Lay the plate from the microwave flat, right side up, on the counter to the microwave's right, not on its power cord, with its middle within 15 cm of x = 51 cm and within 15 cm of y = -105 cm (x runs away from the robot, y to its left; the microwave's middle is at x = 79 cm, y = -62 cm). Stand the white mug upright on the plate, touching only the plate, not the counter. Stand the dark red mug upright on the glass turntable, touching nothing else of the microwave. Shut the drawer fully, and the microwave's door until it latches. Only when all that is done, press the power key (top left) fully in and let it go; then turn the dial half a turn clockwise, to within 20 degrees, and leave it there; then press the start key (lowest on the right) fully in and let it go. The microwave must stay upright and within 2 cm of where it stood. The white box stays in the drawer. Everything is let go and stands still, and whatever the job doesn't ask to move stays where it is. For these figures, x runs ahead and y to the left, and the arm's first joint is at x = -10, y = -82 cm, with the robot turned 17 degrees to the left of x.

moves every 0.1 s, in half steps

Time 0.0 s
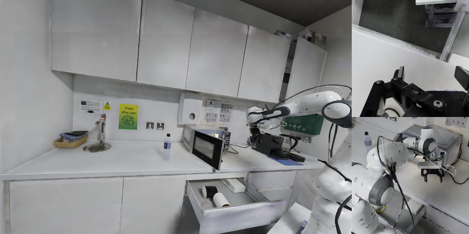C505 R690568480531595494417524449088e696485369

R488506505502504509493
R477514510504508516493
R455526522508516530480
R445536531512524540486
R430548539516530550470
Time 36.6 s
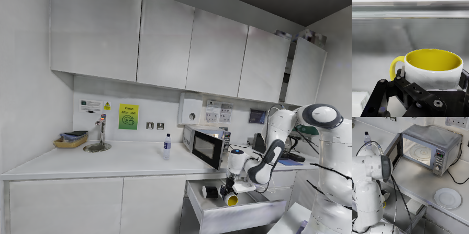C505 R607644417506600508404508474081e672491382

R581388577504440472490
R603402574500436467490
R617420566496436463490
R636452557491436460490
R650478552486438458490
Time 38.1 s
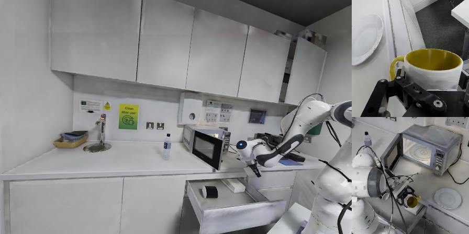C505 R675608453566566536507543410081e689485362

R602394561498446448490
R599408570498446448490
R590426583497448446490
R582440593497448446490
R570462609497448449490
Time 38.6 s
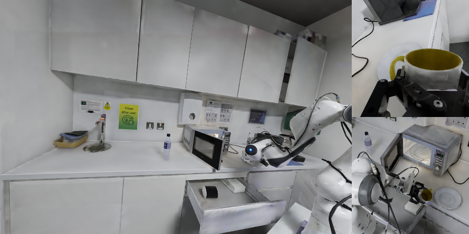C505 R692591471569539562550536421081e692485356

R561480620495446450490
R553500633494448452490
R549514640494450454490
R540522636495454459490
R534526629495460464490
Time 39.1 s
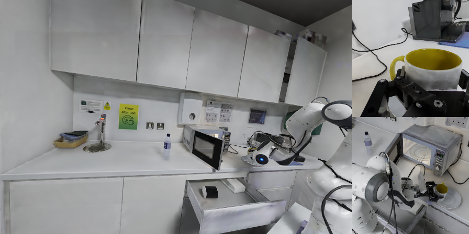C505 R703586496553516583582514445081e691485368

R526530609496468471490
R523530593497474476490
R514540566498482483490
R512548546498488489490
R506556524497494494490
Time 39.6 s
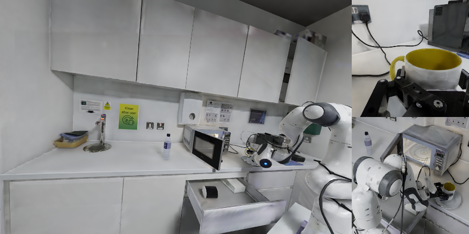C505 R706590510541510591591502459081e692488384

R505558512
R507554505
R506548503
R504532502
R504520502
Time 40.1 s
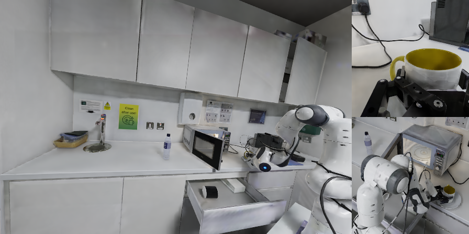C505 R707598512540511591591502459081e692490392

R503510500
R501504499
R503504497
R502504496
R502504496
R502504496
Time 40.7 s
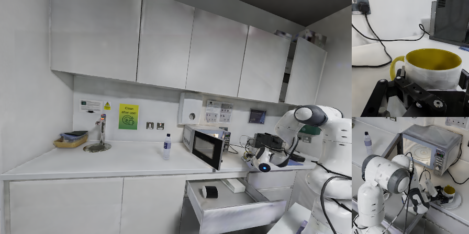C505 R707599512540510591591502459081e692490393

R503504494
R503502494
R503502494
R502502496
R502502496
R502502496
R502502496
R502502496
R502502496
R500502497
R500502497
R500502497
R500502497
R500502497
R500502497
R500502497
R500502497
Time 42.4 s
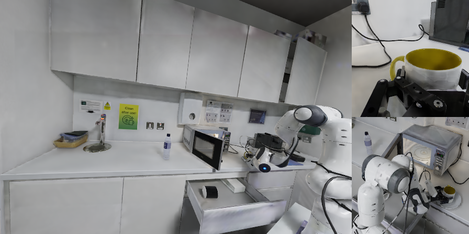C505 R707599512541510591591501459081e692491393

R500502497500500500514
R500502497500500500507
R500502500500500500507
R500502500
R498496504
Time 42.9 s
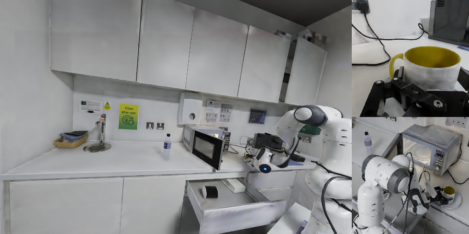C505 R707600511541511591591501459088e692490393

R498496507
R498496507
R498496507
R498496507
R500496506
R498498504
R488496478
R478494455
